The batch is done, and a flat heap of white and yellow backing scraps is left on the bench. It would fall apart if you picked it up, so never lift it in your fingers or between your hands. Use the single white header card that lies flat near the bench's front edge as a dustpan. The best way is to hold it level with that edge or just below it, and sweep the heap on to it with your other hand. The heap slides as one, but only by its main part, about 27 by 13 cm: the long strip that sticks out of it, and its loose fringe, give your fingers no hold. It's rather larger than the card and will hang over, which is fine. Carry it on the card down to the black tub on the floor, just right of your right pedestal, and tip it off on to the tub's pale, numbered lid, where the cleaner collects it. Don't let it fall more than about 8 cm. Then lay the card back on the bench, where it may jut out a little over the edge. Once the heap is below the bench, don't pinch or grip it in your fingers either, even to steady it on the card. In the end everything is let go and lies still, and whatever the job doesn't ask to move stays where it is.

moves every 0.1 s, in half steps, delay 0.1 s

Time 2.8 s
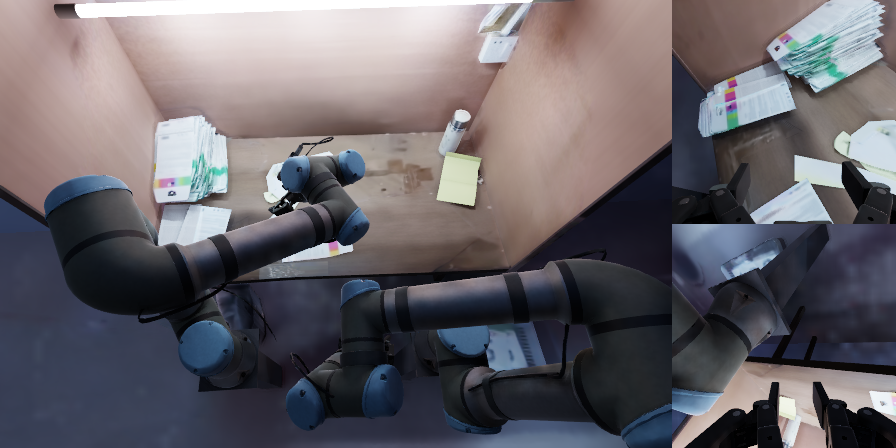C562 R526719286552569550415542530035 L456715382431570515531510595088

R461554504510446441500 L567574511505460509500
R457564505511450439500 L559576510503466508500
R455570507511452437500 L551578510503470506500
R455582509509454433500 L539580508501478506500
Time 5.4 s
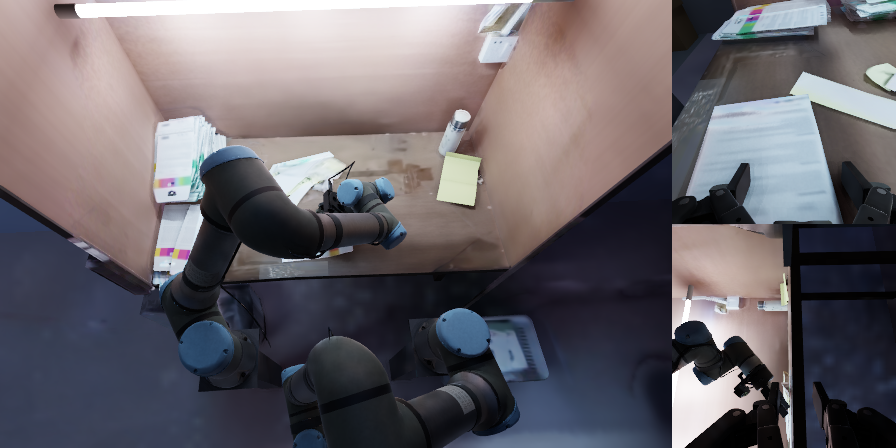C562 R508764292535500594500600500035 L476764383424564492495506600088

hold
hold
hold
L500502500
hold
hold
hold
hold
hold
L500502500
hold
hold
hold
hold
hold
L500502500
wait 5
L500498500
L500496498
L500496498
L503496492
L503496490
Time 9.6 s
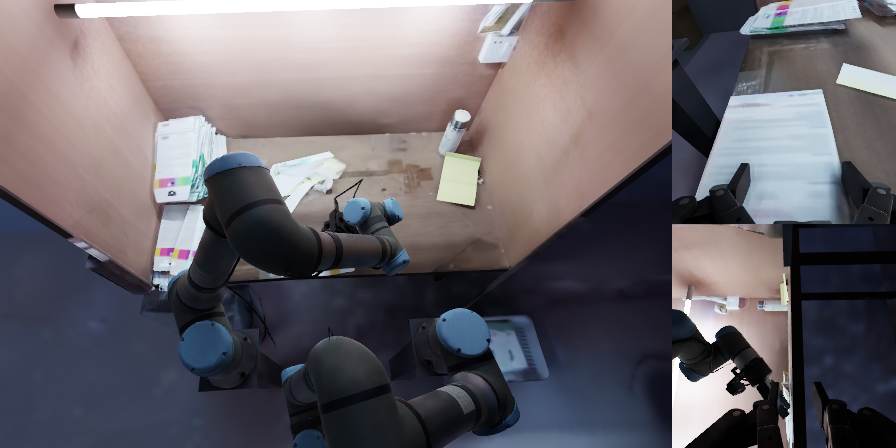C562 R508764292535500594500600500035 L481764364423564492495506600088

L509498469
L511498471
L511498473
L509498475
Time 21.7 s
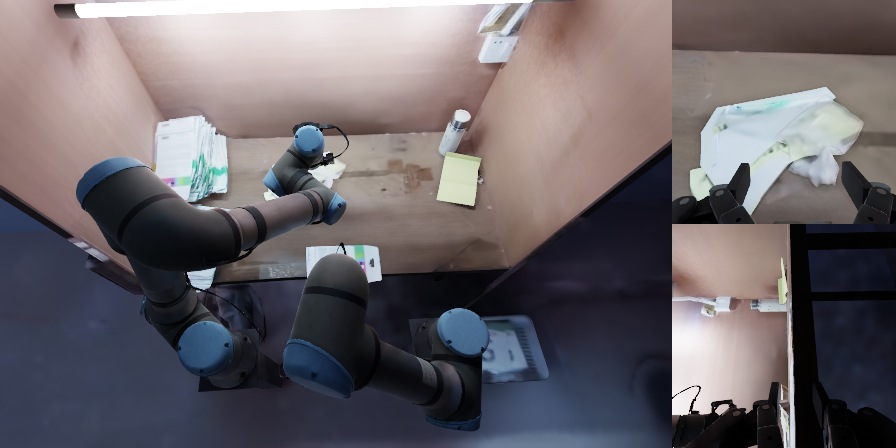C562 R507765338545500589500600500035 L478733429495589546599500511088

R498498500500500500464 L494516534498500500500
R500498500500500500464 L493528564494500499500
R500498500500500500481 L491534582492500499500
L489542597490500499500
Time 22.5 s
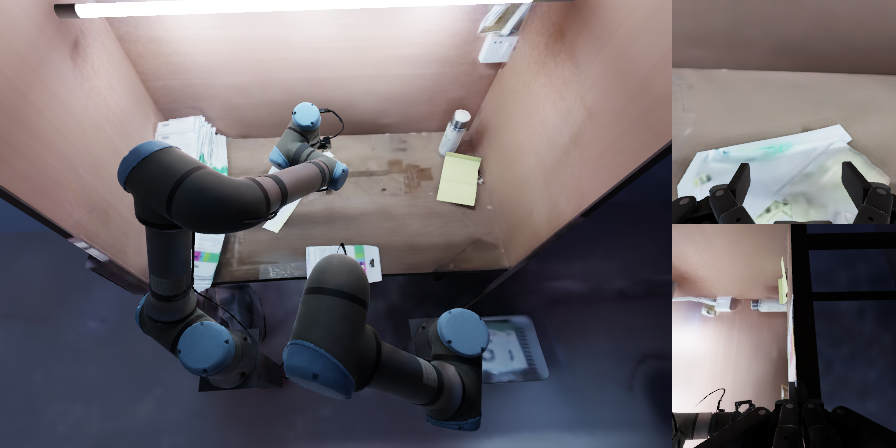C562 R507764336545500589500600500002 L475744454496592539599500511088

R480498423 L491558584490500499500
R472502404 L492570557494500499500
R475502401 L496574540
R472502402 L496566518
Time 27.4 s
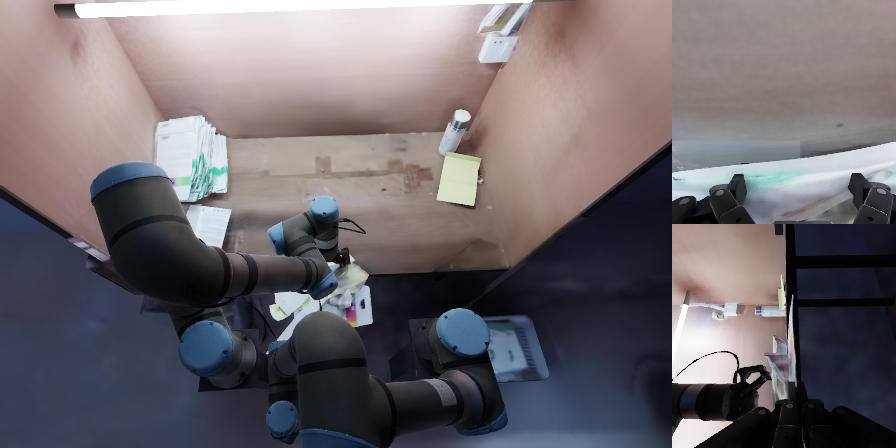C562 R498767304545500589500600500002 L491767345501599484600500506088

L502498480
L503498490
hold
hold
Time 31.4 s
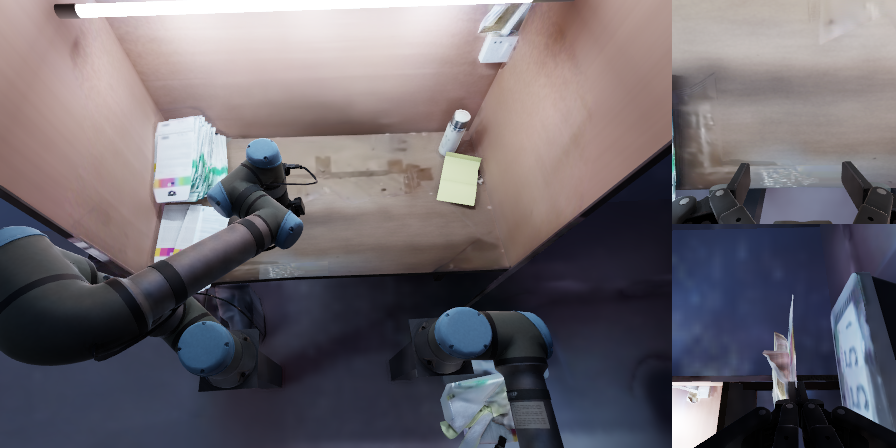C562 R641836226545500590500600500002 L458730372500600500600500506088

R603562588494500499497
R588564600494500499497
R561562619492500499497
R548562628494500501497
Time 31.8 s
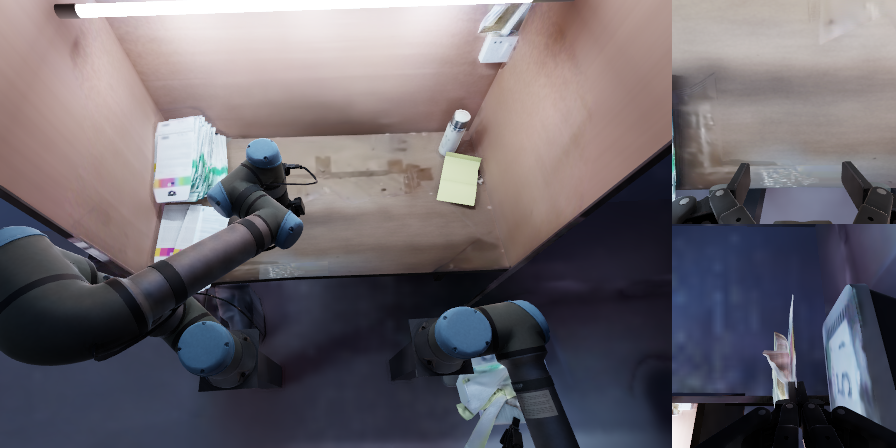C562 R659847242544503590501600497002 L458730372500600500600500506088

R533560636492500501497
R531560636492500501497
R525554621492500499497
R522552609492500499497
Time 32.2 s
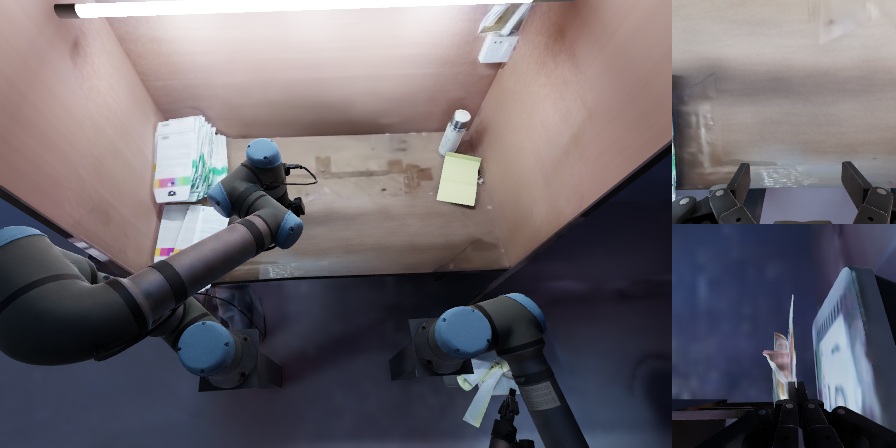C562 R666858265544508589500600491002 L458730372500600500600500506088

R514548576486500498497
R506546555480500500497
R502526522486500500497
R501510510494500499497
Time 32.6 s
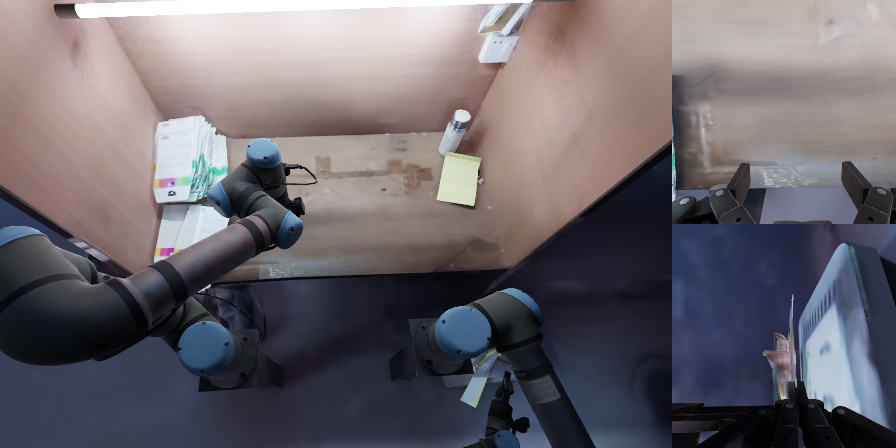C562 R668866279544515588501598482002 L458730372500600500600500506088

R500500500
hold
hold
hold
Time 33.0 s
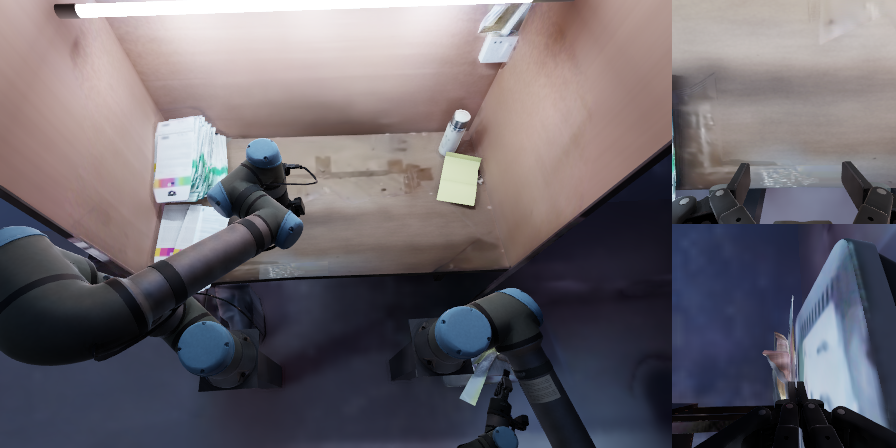C562 R668867279545516588501598481002 L458730372500600500600500506088

hold
R502494502490500501497
R501490506480500500497
R501480512470500499497
R501480510466500496497
R499476512464500498497
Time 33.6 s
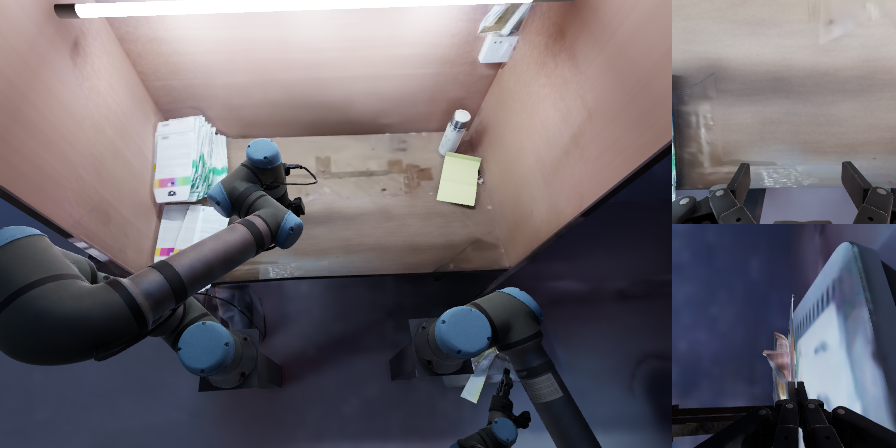C562 R668865281545529584502594466002 L458730372500600500600500506088

R499478510464500498497
R499478512464500498497
R501478512464500498497
R501480490468500499497
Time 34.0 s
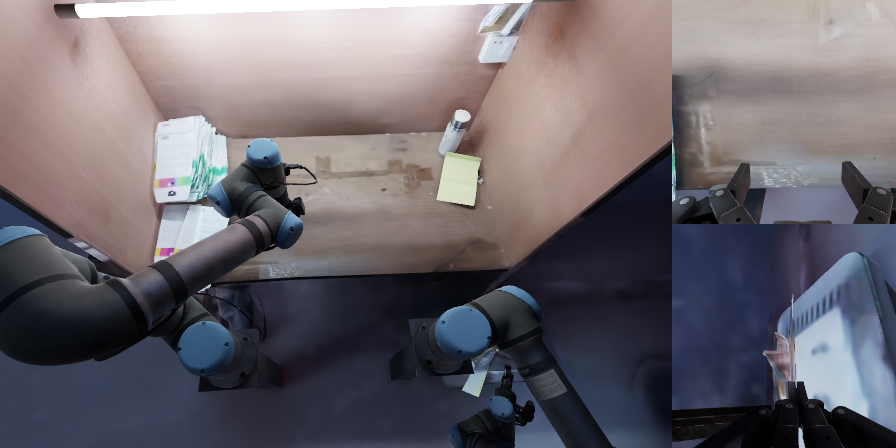C562 R668861283545547576503584446002 L458730372500600500600500506088

R504480466472500499497
R505486436480500498497
R506488426486500498497
R505492418492500499497
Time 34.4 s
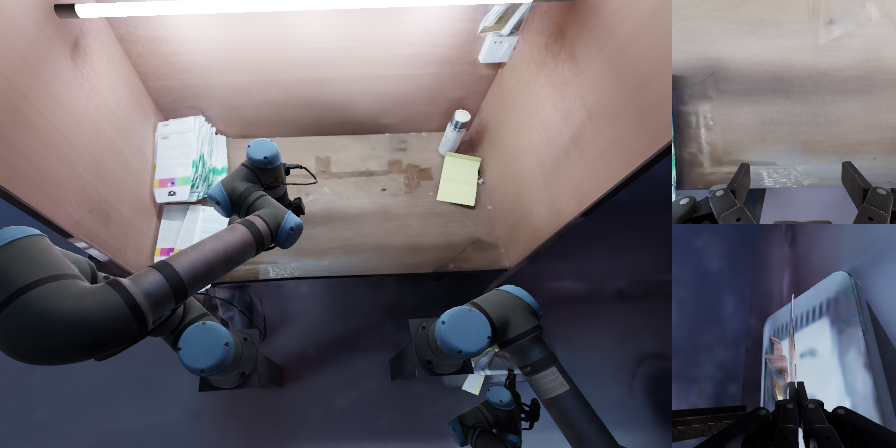C562 R668859277546556569504576435002 L458730372500600500600500506088

R507492416492500499497
R505492414494500499497
R506492412
R505492416
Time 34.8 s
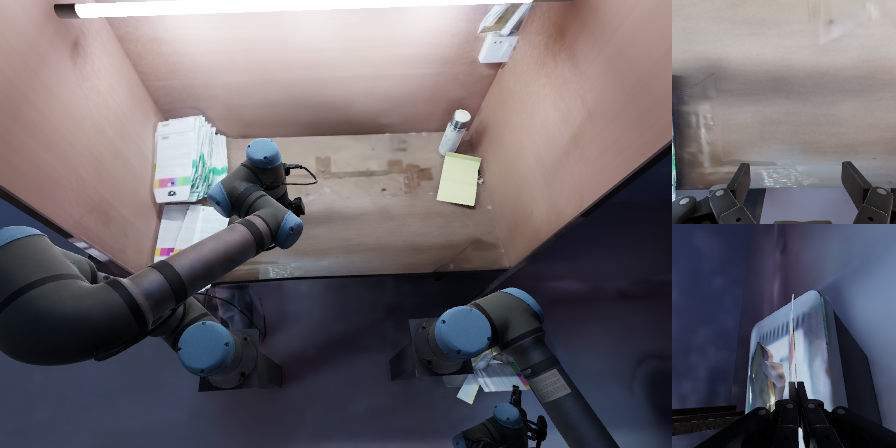C562 R669857262546559567504573432002 L458730372500600500600500506088

R507492420502500500497
R505492440
R503494454
R502496478
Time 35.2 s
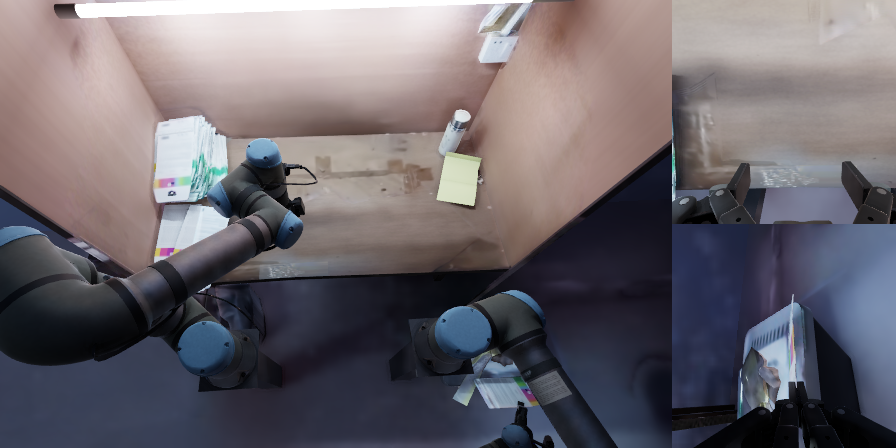C562 R670856250546558567504574433002 L458730372500600500600500506088

R501498488
hold
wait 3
R491486489506500501497
R482472480510500501497
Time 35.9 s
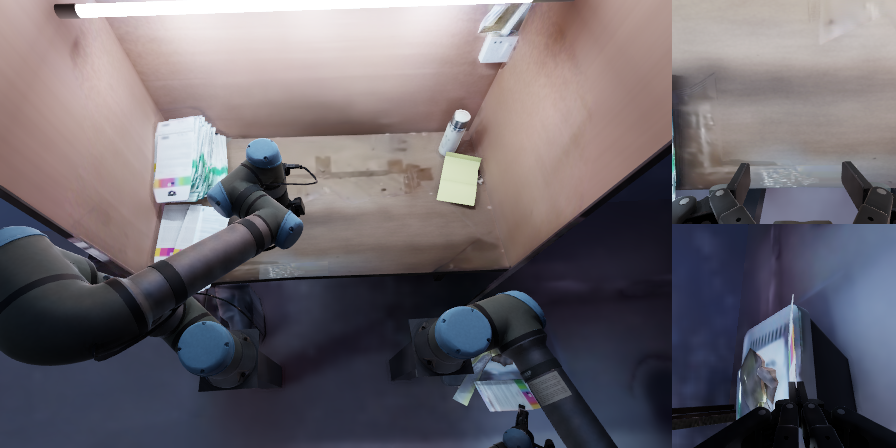C562 R670856248546558567504574433002 L458730372500600500600500506088

R462446462520500500497
R447430452524500501497
R420414441530500501497
R404408441530500501497
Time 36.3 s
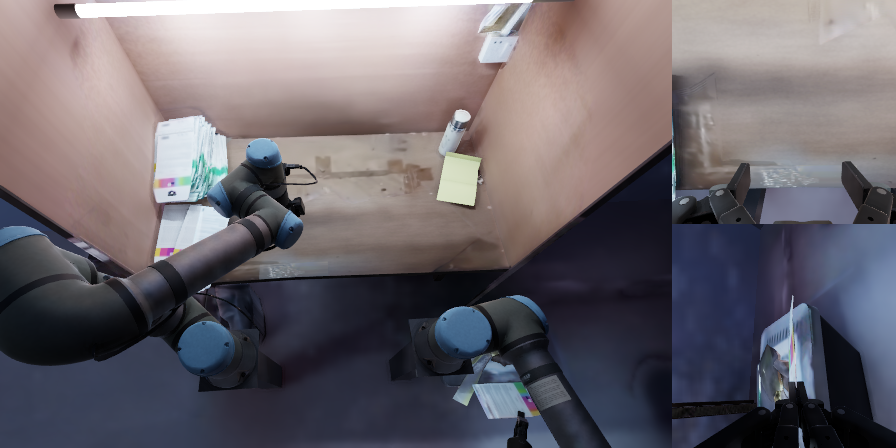C562 R663846242545550574503582443002 L458730372500600500600500506088

R383414449528500501497
R376422456526500501497
R364436471520500502497
R360442475518500502497
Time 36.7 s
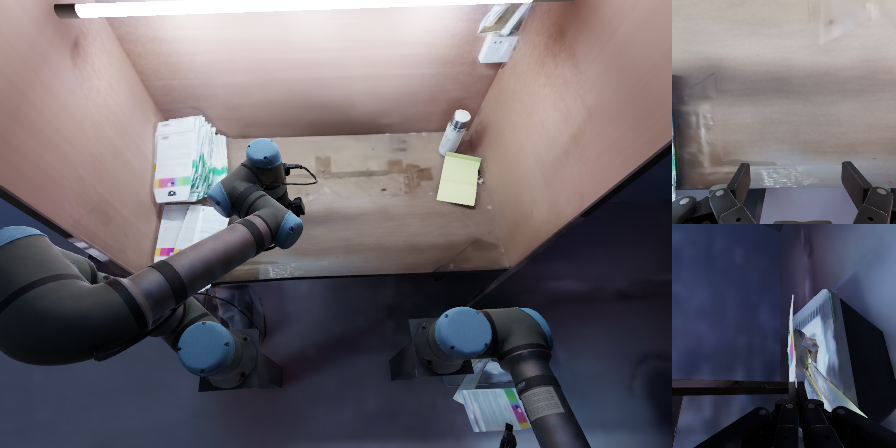C562 R642831233545536582503591458002 L458730372500600500600500506088

R355450484514500502497
R355452486516500500497
R355454486514500500497
R352454488514500500497
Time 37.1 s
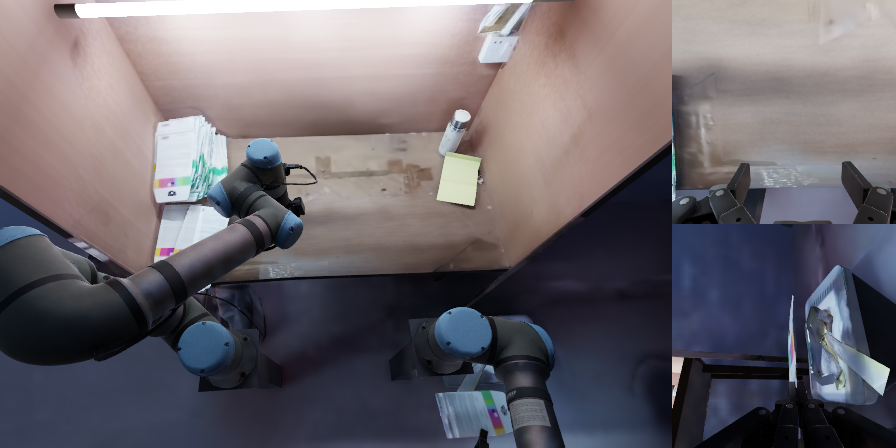C562 R616822230544528585502595468002 L458730372500600500600500506088

R353454486514500502497
R353454486514500502497
R353454486514500502497
R353454486514500502497
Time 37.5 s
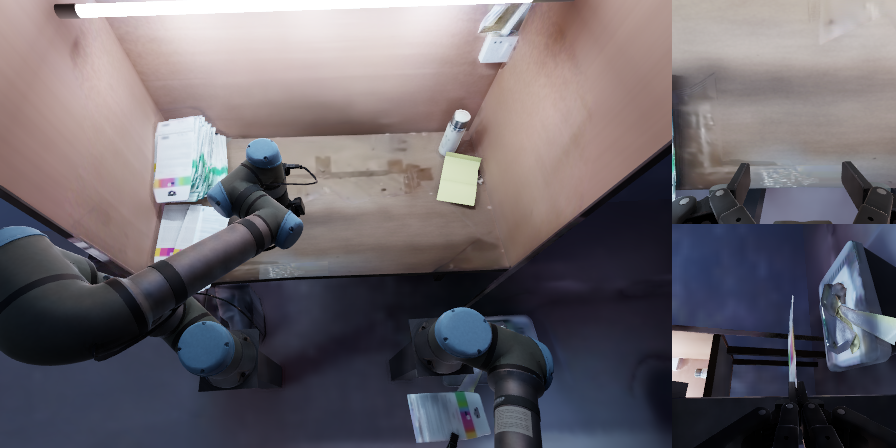C562 R589814228544520587502597476002 L458730372500600500600500506088

R353454486514500502497
R355452486514500502497
R354452488514500502497
R354452488514500502497
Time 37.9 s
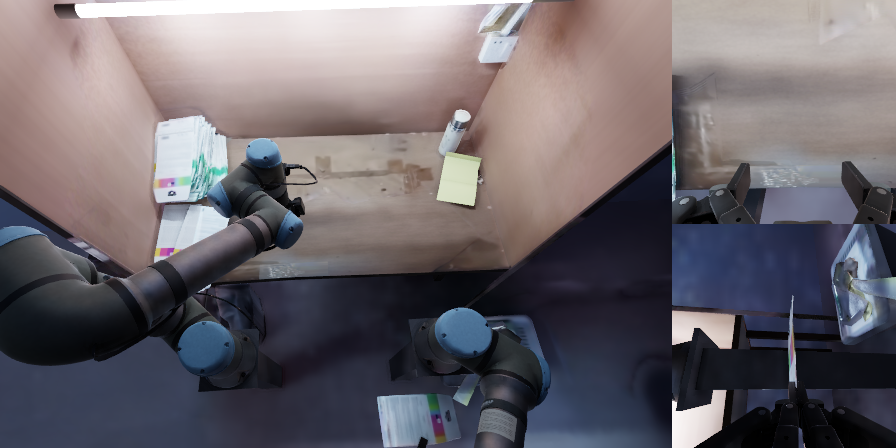C562 R563805226544513589501599485002 L458730372500600500600500506088

R355450498514500502497
R358448511514500500497
R367442538514500500497
R375438555512500499497
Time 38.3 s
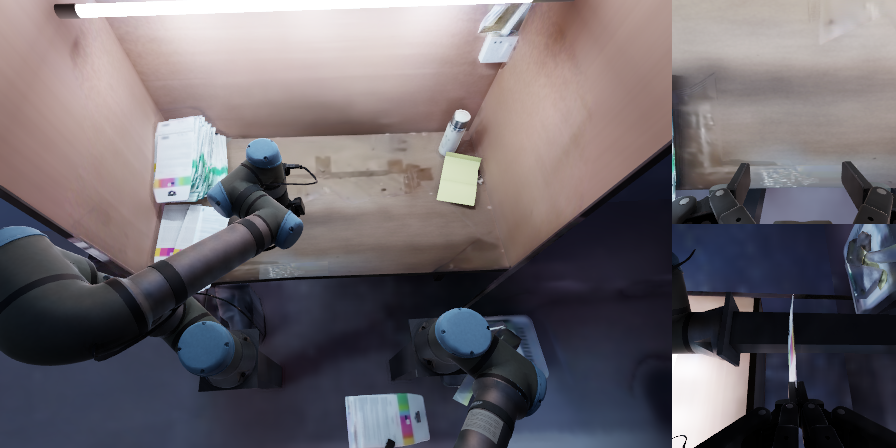C562 R537796226544506590500600494002 L458730372500600500600500506088

R398434585510502501497
R413432601508502501497
R442432622
R456434630
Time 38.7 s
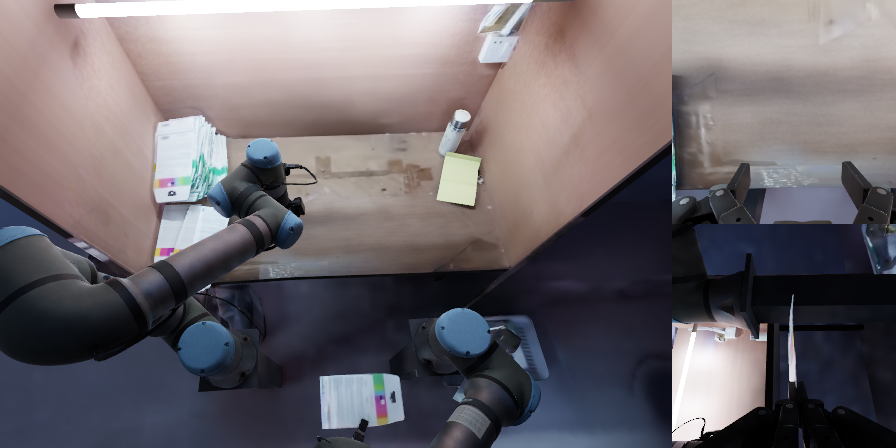C562 R519784241545500589500600500002 L458730372500600500600500506088

R475438638
R477442638
R483442641
R481442641
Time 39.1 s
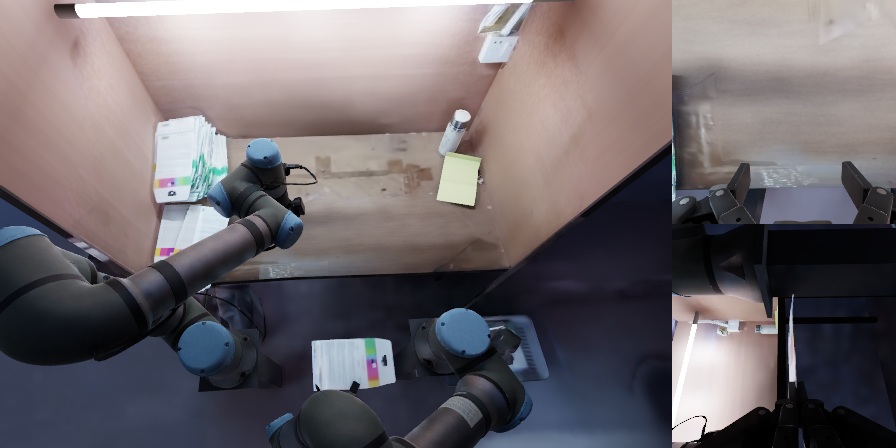C562 R513773266545500589500600500002 L458730372500600500600500506088

R483442641
R483442641
R485456637
R485468635
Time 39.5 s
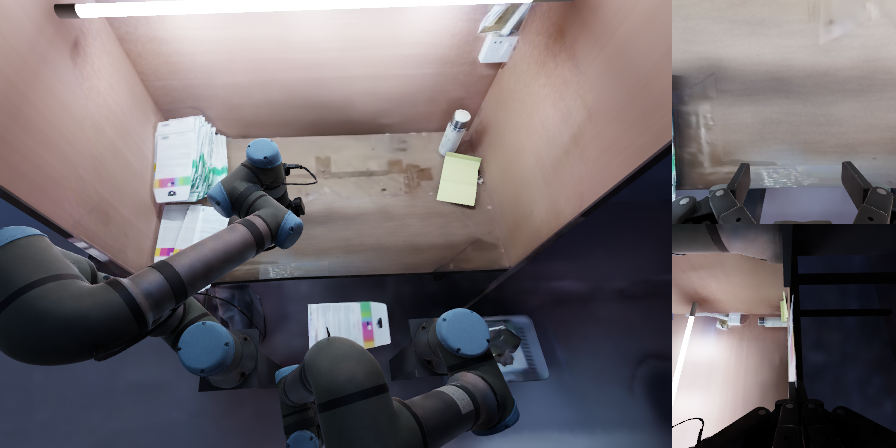C562 R510763292545500589500600500002 L458730372500600500600500506088

R488488627
R491498622
R493508616
R493510616
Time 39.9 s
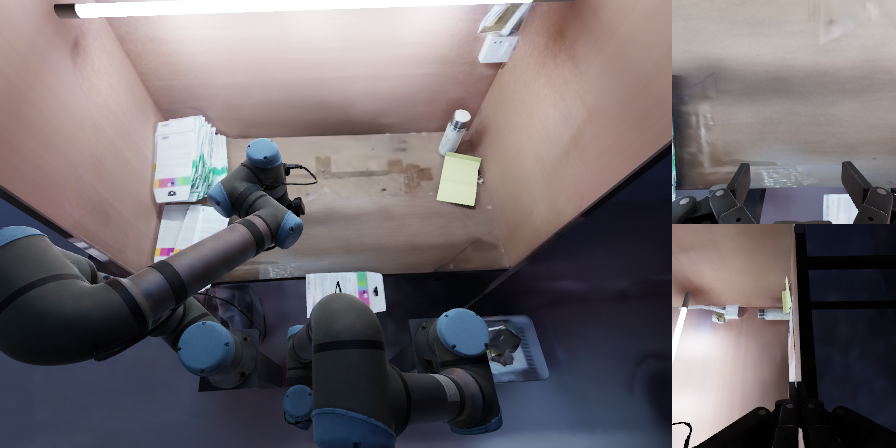C562 R508760315545500589500600500002 L458730372500600500600500506088

R494510610
R495512604
R498516576
R498522552
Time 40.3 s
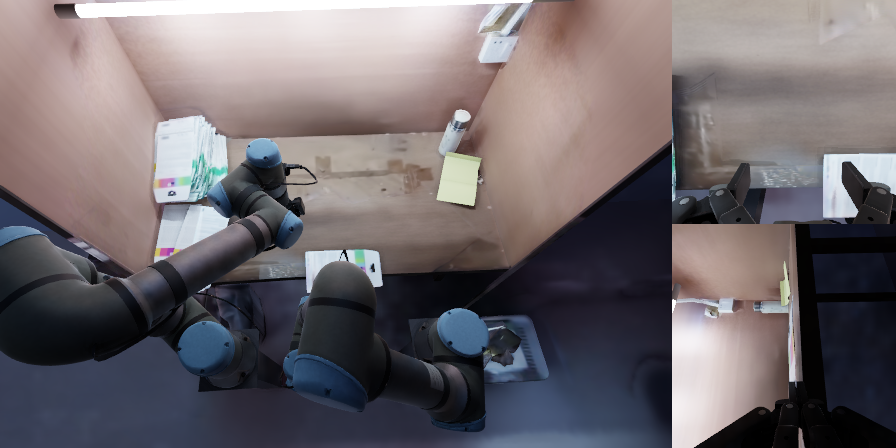C562 R507762334545500589500600500002 L458730372500600500600500506088

R500516522
R499508510
hold
hold
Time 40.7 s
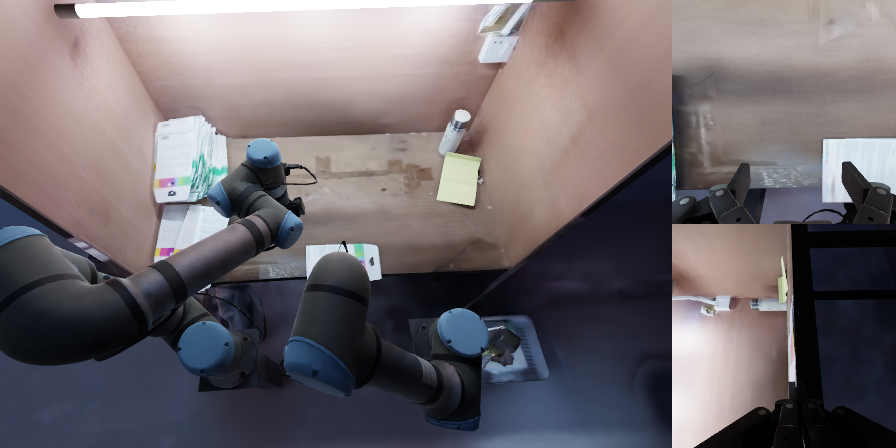C562 R507764339545500589500600500002 L458730372500600500600500506088

R500502500500500500527
R500502500500500500527
R500502500500500500527
R500500500500500500515
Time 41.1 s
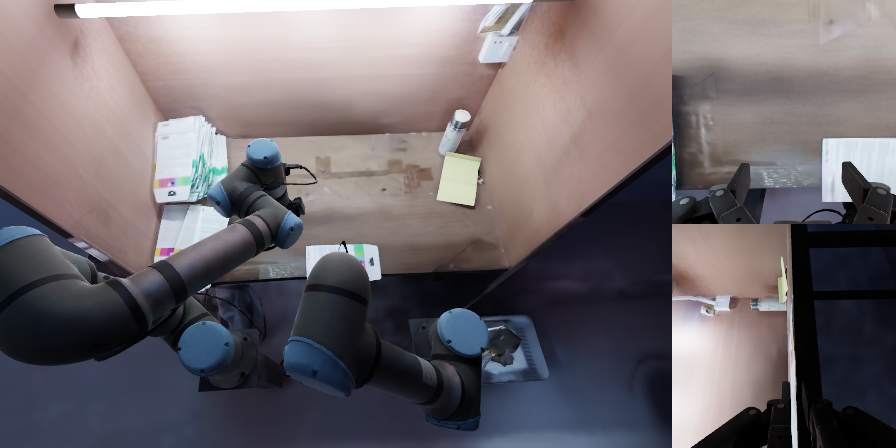C562 R507764339545500589500600500021 L458730372500600500600500506088

R494500485
R487500472
R475500449
R469500436
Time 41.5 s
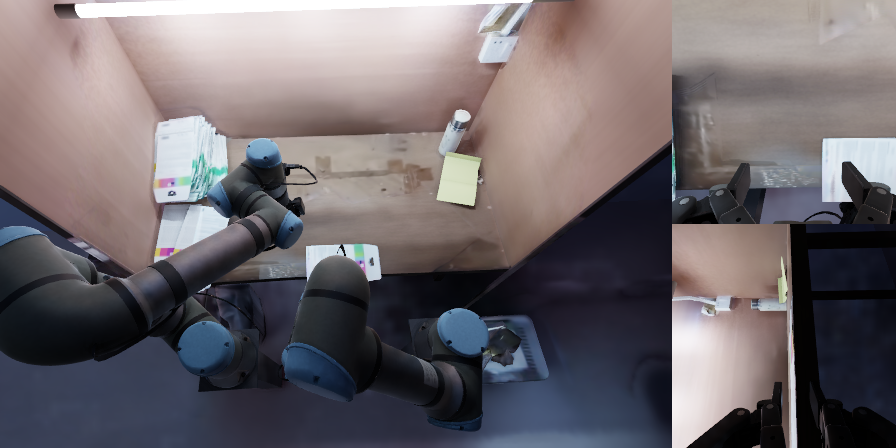C562 R505764336545500589500600500030 L458730372500600500600500506088

R465500430
R467500434
R477500451
R484500464
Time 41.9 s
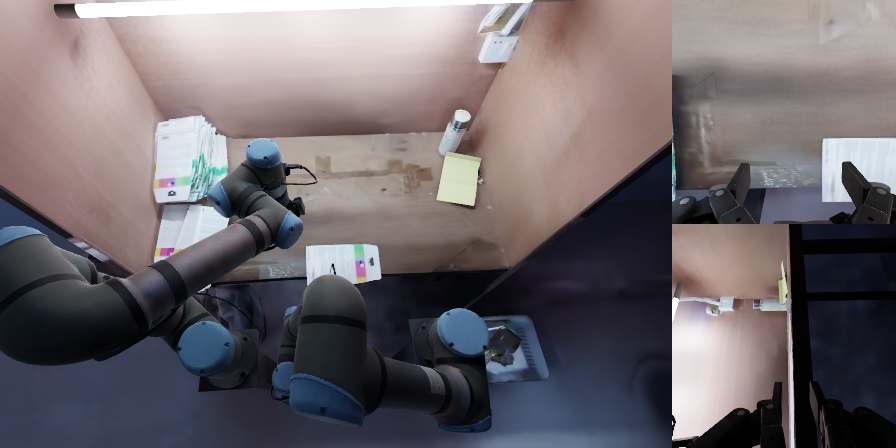C562 R499764323545500589500600500030 L458730372500600500600500506088

R494500483
R497500494
hold
hold
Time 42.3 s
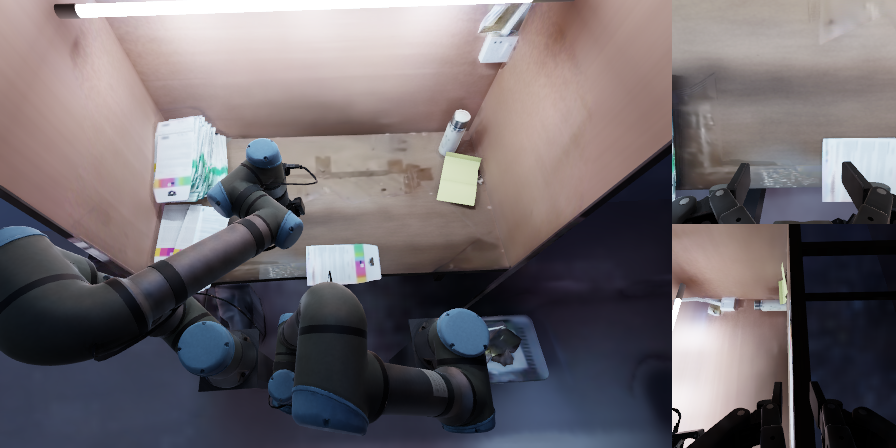C562 R498764321545500589500600500030 L458730372500600500600500506088

hold
hold
hold
hold
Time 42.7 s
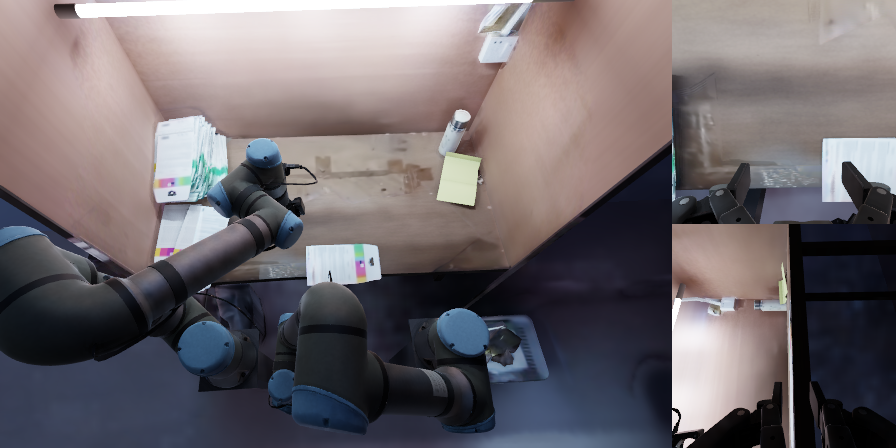C562 R498764321545500589500600500030 L458730372500600500600500506088

hold
hold
hold
hold
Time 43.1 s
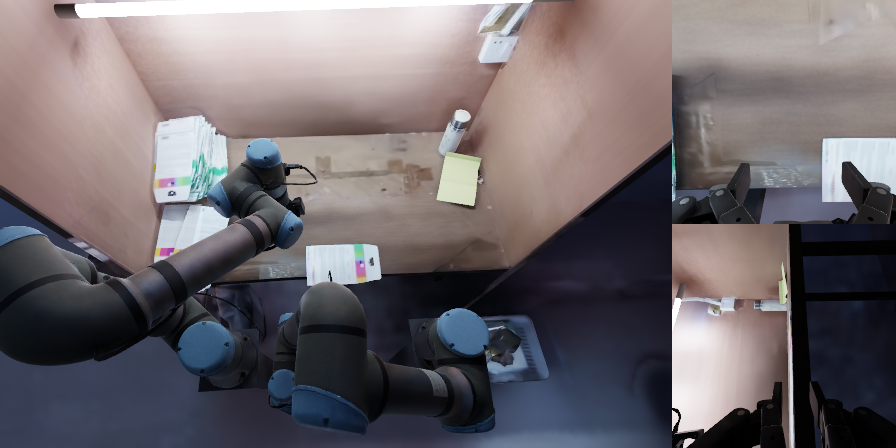C562 R498764321545500589500600500030 L458730372500600500600500506088

hold
hold
hold
hold
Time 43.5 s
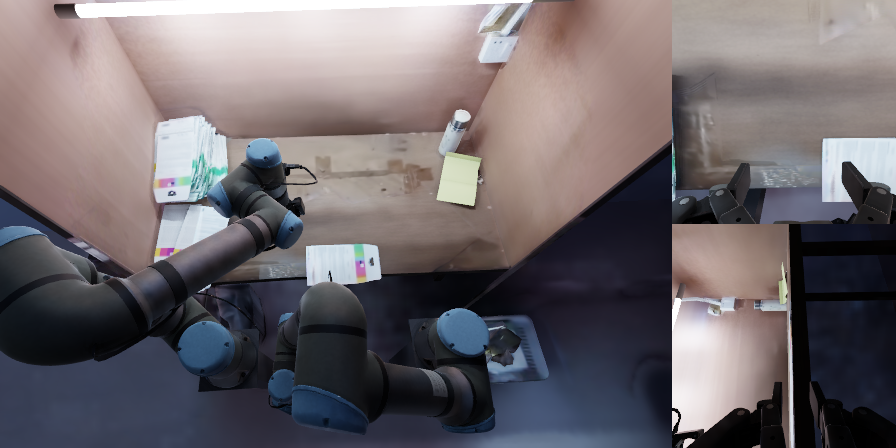C562 R498764321545500589500600500030 L458730372500600500600500506088

done
